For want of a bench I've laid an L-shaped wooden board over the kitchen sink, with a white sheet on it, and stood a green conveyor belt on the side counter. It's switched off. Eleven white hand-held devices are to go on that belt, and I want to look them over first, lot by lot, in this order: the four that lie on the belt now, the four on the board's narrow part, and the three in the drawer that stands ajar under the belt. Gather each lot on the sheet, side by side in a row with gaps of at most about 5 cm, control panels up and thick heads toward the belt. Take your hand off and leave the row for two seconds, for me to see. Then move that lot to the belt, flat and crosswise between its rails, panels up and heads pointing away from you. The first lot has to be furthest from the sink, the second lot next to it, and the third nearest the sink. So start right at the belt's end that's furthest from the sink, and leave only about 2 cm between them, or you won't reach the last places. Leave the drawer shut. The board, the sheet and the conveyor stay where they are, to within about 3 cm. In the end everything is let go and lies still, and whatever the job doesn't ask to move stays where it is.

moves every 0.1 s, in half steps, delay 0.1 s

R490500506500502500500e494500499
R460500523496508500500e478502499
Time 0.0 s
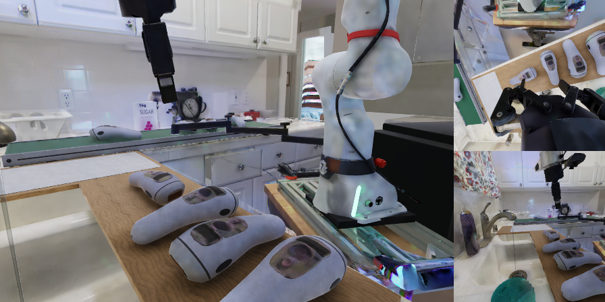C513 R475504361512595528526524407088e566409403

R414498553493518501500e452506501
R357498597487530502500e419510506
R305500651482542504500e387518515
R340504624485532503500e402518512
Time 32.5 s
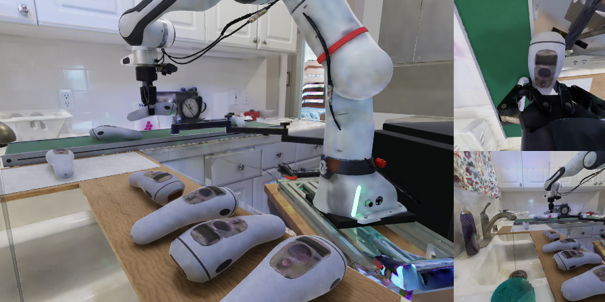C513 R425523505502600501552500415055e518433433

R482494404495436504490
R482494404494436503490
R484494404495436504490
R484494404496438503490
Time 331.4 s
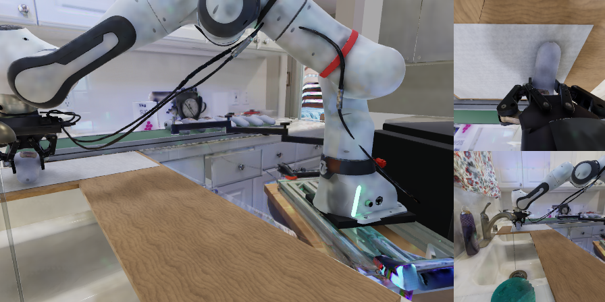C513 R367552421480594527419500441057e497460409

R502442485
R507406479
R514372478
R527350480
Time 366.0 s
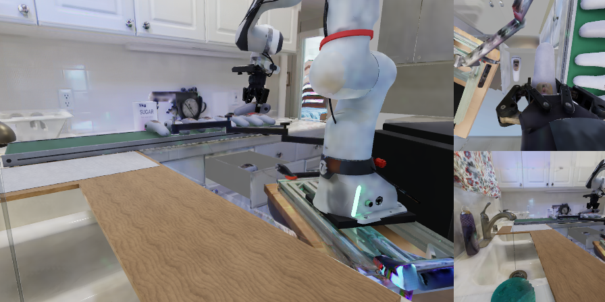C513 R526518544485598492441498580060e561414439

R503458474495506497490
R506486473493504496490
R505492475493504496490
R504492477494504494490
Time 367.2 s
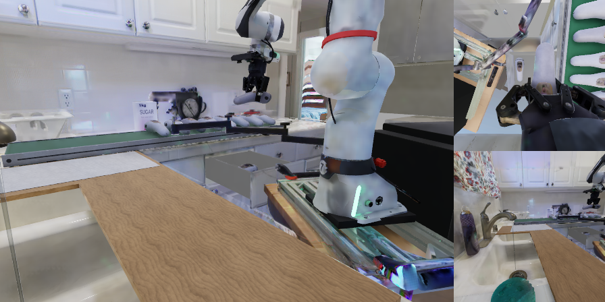C513 R526512541486599490443501582060e563412436

R500504500
R500504500
R500504500
R500504500
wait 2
R478500502502492501490e493502505
R423498499502474496490e472508514
R339494489503448495490e440520526
R243494466505420491490e401534539
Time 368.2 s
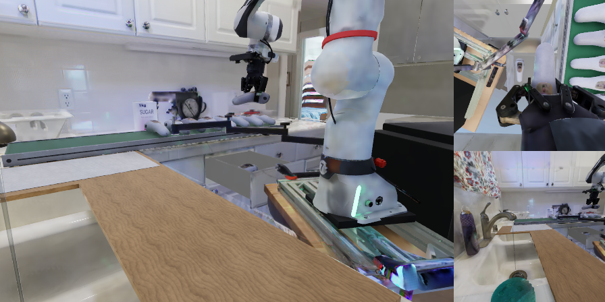C513 R522512540487599489439501579060e561413436

R282498473503434490490e410534539
R230510443502416488490e381550542
R191520394501398487490e354566536
R262518419500418491490e382558531
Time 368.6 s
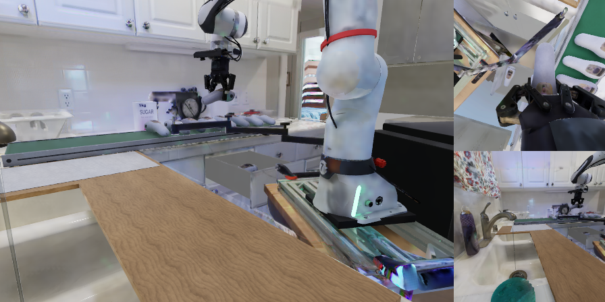C513 R480511527497599488411502545060e548417437

R215524359499404493490e359574516
R312522406498432495490e398560515
R276526342497414494490e379576500
R255532278494400494490e365590480
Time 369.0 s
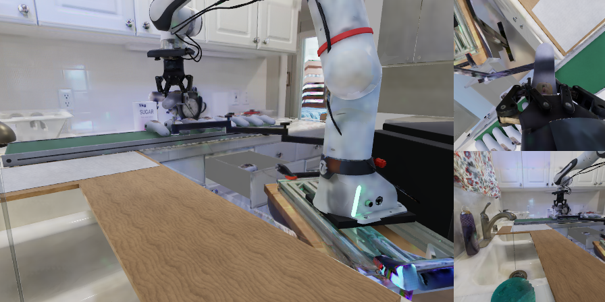C513 R443514504504599488400505506060e532424436

R307526320495420497490e391578483
R307532279493418496490e384588466
R336536275492420498490e392592459
R362532287490424497490e403590460
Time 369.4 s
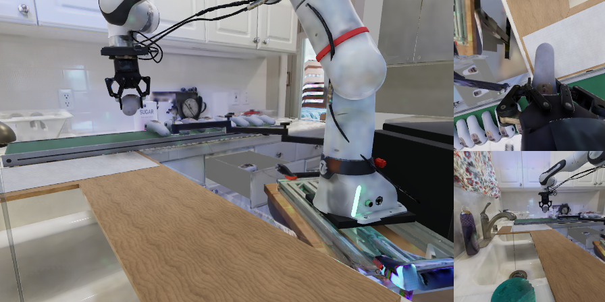C513 R414517468511599489407506464060e518433431

R396528336492440498490e423576469
R438520413496462500490e449558485
R468514480496480500490
R485506519496490500490
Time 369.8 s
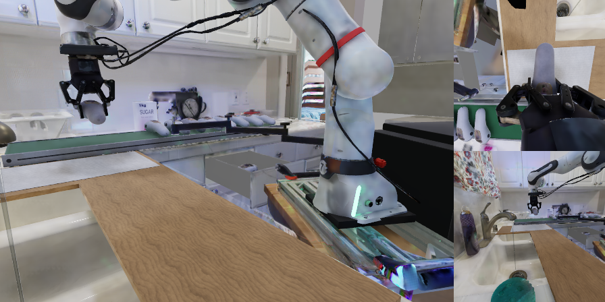C513 R403520444514598490417506444060e510439425

R493504526496494500490
R492504518496494500490
R493506508496494500490
R493508501
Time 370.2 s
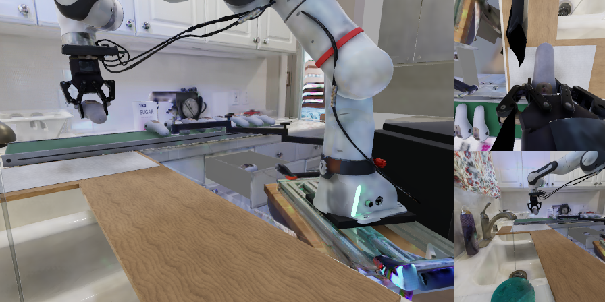C513 R402520448514598490419506442060e509441426

R493506496
R494504494
R496500495
R498498495
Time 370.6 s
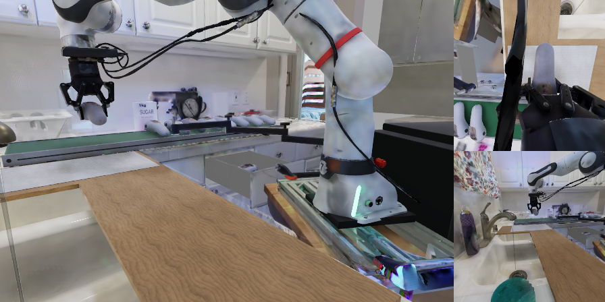C513 R402521448515598489420506440060e508443427

R500496496
R502496496
R503498499
hold
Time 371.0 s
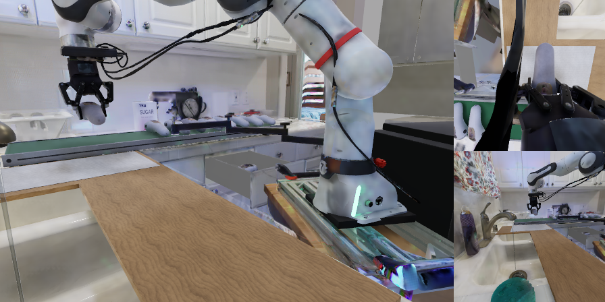C513 R401521447515598489420505440060e507443427

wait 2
R504500497
R504500497
R505524496
R507548495
R508572493
R505586491
R502592492
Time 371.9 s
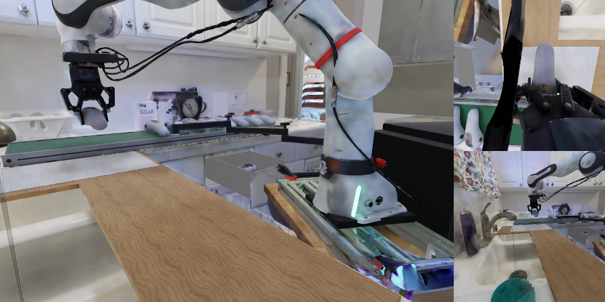C513 R403528446516598488420506441060e507443427

R502592492
R498566495
R498558495
R497550496504500505490
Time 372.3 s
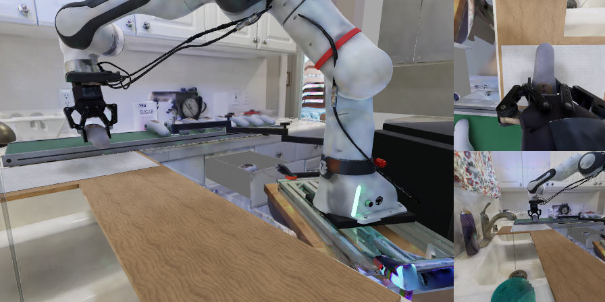C513 R404539445517598487420506441060e507444427

R496548495504500505490
R496540495
R495538497
R494534499
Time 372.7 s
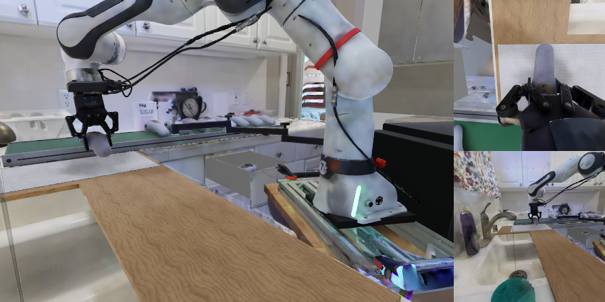C513 R404544444516598487420506441060e506445427

R494532499
R494532499
R494528499
R494528499
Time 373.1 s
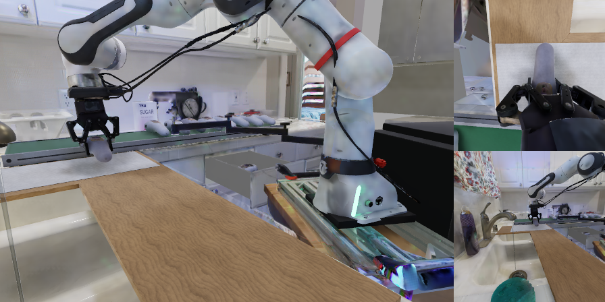C513 R405547444516598488420506441060e506445427

R491528500
R491524500
R491520500
R491516500
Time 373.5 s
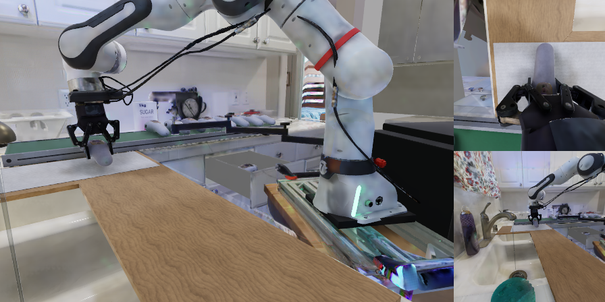C513 R405549444516598488420506441060e506446427

R491512500
R491510500
R491510500503500504516
R496508500503500504516
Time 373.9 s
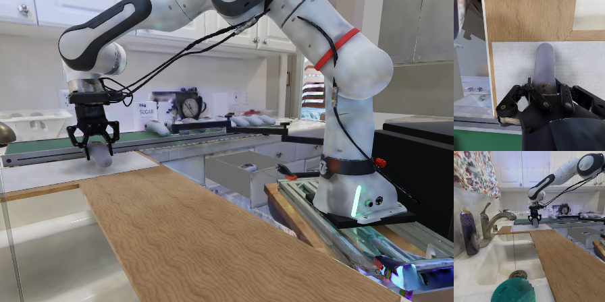C513 R404550444515598488420505441060e505446427

R497506501501500503516
R501504503502502501509
R504504505
R505502503
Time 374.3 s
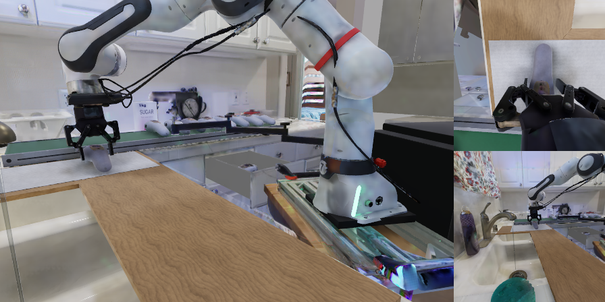C513 R403551444514598489420505441076e505446427

R504502500
hold
hold
hold
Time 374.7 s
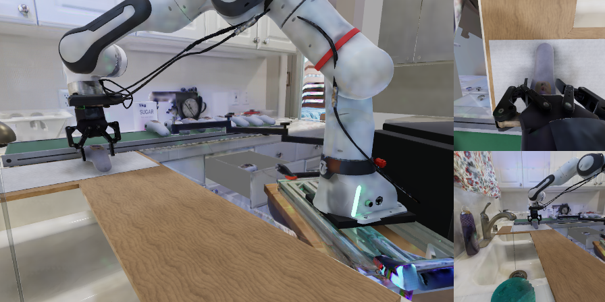C513 R404552444514598489419505441076e505446426

hold
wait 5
R500484500
R499470502
R494424503
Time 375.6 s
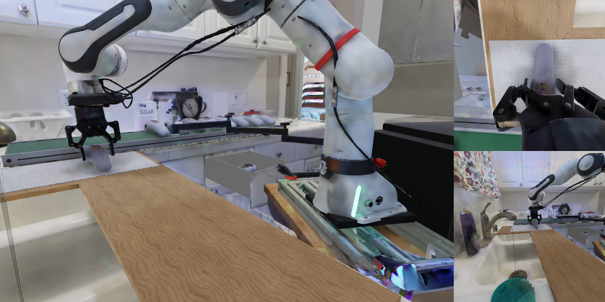C513 R403550444514598489419505441076e506445426

R492384507498502499500
R497352514496510500500
R500336521493518501500
R525372537492522502500
